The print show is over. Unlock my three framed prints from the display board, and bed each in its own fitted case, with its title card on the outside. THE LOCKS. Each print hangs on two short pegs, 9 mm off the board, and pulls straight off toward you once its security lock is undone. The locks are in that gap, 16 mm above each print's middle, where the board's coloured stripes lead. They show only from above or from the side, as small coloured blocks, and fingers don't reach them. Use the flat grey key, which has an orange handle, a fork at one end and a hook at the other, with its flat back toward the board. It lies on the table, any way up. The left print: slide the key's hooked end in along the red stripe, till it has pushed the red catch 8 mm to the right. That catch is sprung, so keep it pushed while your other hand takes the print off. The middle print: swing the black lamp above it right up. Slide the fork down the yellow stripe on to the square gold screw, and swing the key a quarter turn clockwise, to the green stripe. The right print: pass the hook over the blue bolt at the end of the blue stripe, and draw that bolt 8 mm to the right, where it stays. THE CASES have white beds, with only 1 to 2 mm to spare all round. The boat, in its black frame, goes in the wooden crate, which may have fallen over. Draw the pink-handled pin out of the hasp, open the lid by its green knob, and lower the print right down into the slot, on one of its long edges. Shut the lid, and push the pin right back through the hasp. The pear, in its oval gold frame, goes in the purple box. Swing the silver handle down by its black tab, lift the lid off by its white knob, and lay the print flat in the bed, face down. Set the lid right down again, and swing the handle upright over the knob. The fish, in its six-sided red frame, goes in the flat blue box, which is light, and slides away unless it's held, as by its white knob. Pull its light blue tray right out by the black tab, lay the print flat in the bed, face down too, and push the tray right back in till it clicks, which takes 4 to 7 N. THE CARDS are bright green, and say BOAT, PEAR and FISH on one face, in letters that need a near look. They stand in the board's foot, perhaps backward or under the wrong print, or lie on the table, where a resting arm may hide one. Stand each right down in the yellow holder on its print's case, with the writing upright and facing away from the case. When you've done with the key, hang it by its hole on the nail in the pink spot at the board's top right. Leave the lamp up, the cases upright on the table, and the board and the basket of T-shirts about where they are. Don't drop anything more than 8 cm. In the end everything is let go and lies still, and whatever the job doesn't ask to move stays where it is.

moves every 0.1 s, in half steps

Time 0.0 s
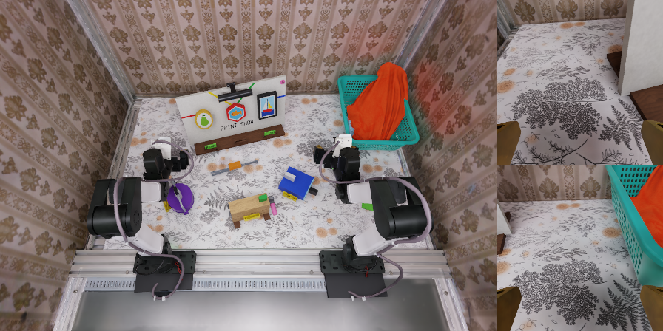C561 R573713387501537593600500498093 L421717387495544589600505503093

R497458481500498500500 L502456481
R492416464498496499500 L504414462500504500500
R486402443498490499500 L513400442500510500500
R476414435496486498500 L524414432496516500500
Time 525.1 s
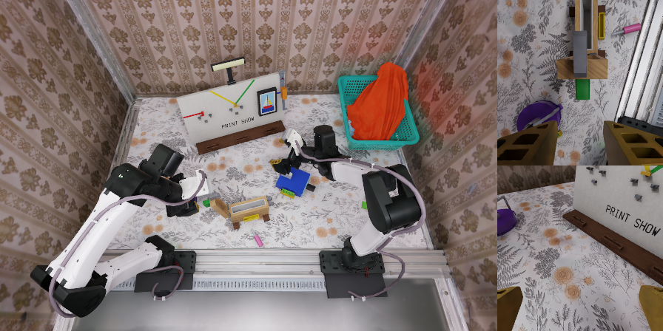C561 R519703377416537540543501590091 L459681321537591517528506404034

R493468604508548506500
R496466612510552507500
R498468604510546507500
R499462607510550507500
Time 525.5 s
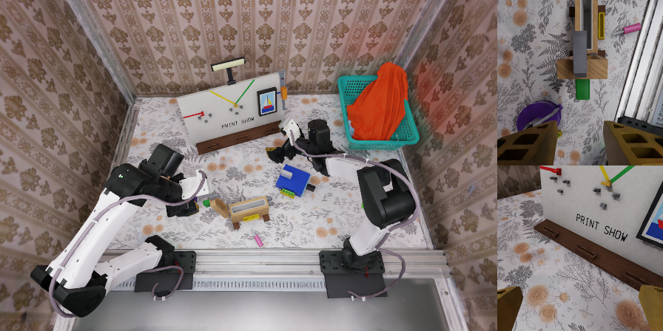C561 R518701388425537554558500581091 L459681321537591517528506404034

R501460612509554509500
R498464598510546507500
R500464603511550509500
R503466606509554509500
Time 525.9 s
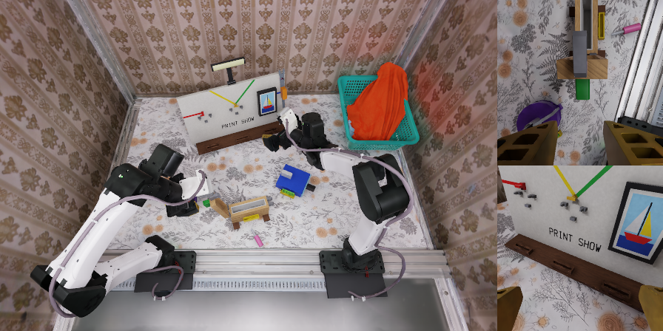C561 R517697399435536567572500569091 L459681321537591517528506404034

R502468595511546509500
R502464599511550509500
R506466601509554509500
R503470591509548509500
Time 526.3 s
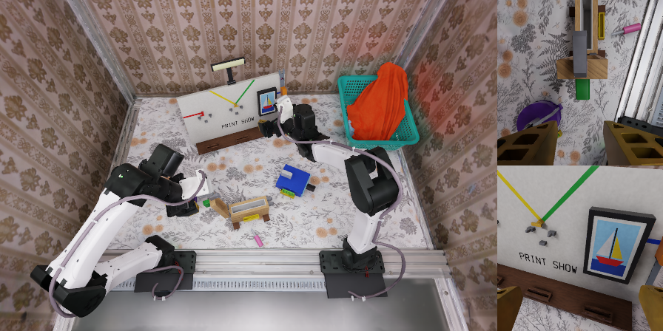C561 R516692411448532579583499555091 L459681321537591517528506404034

R507478582507546510500
R511488573503544508500
R510492572501542507500
R507494564502538505500
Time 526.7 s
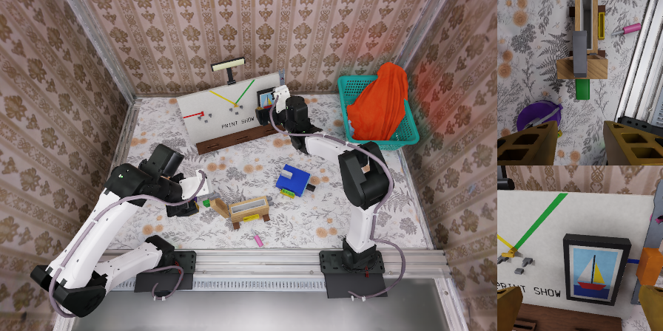C561 R516689419460530587591499542091 L459681321537591517528506404034

R508498547502532505500
R506506542502524505500
R503512538500518504500
R499514541503514503500
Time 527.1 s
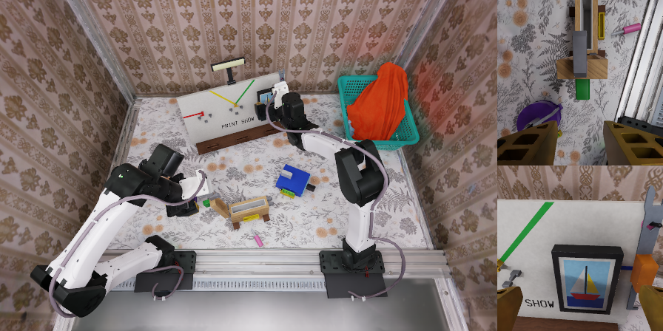C561 R516689423465530589593500537091 L459681321537591517528506404034

R498512539503514503500
R500510539503514503500
R500508539503514503500
R501506538505512504500
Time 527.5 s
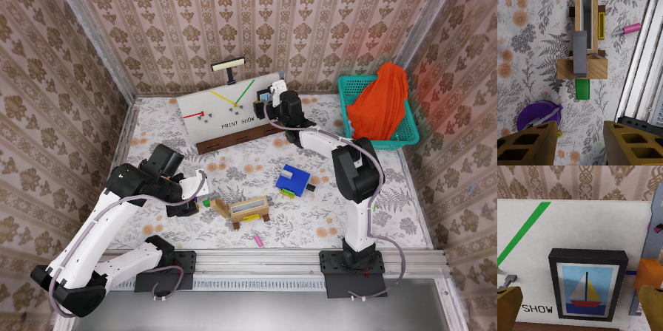C561 R515690426466530589593500536091 L459681321537591517528506404034

R504508530505512504500
R506508527505512504500
R507506525505512504500
R507506525505512504500
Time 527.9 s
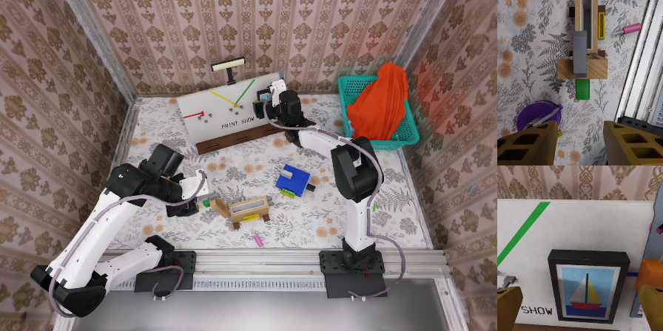C561 R515690426466531589593500536091 L459681321537591517528506404034

R505506524505512504500
R506502522505512504500
R504492515507508505500
R502480510508506506500
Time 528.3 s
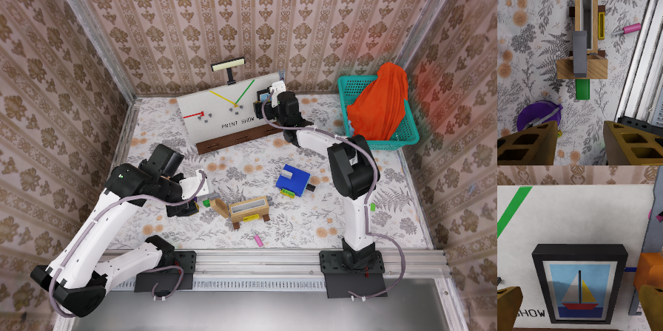C561 R516693429470531590595500532091 L459681321537591517528506404034

R499478506507502505500
R498484504
R497492501
hold
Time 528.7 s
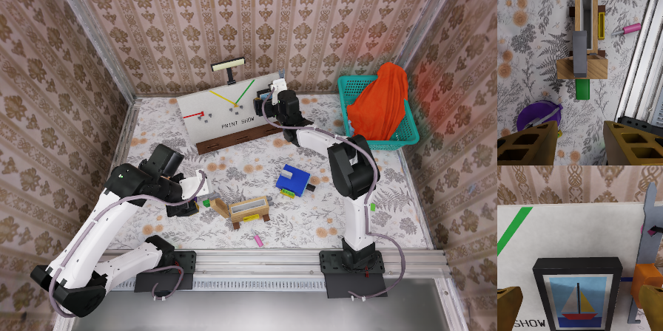C561 R516691429470528591595501531091 L459681321537591517528506404034

hold
hold
R494506508
R490508517
R489512524
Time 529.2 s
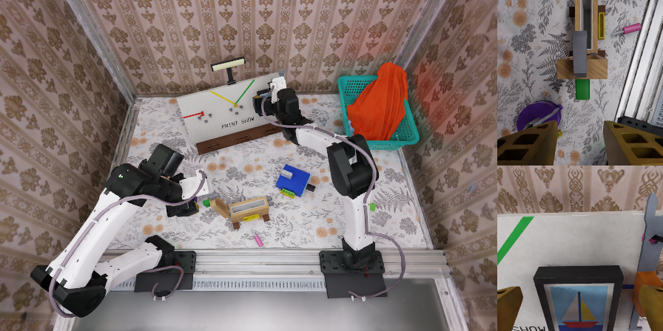C561 R515689431470526592595501531091 L459681321537591517528506404034

R494520515
R496526509495500496500
R496526509495500496500
R494524515495500496500
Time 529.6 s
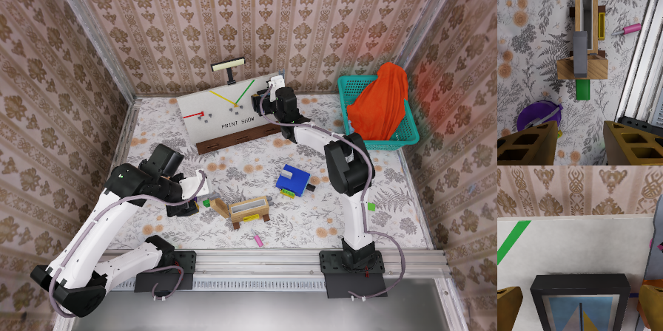C561 R514690434470526592595501531091 L459681321537591517528506404034

R495524515495500496500
R495524515495500496500
R499526508493500495500
R501526503493500495500
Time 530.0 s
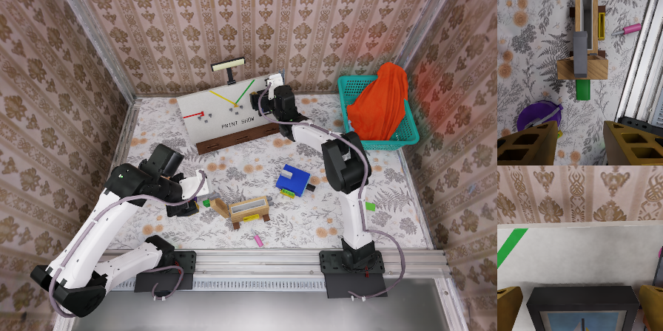C561 R513690436470525592595502531091 L459681321537591517528506404034

R503526499492500494500
R503524499492500494500
R503524499492500494500
R503526499492500494500
R503528497492500494500
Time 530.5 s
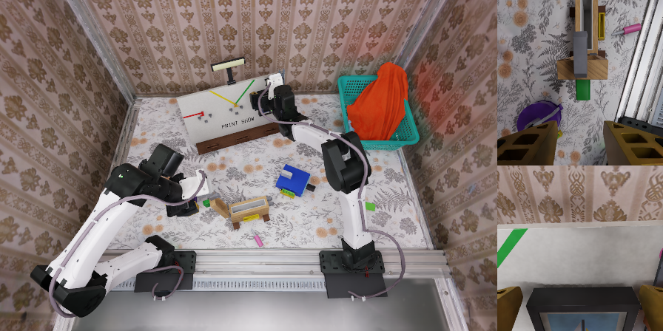C561 R512691436470526592595501531091 L459681321537591517528506404034

R503524497493500495500
R501514498
R501506498
hold
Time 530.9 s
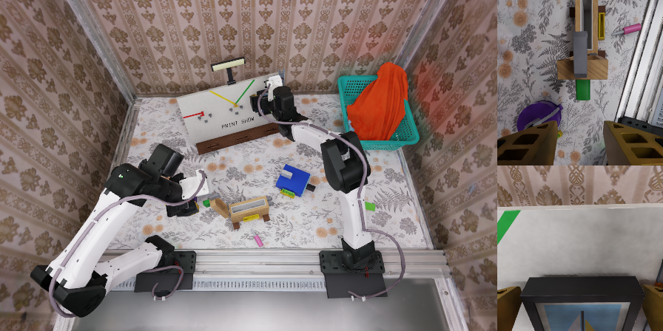C561 R513693436470529591595501531091 L459681321537591517528506404034

hold
hold
R502500501500500500474
R502500501500500500474
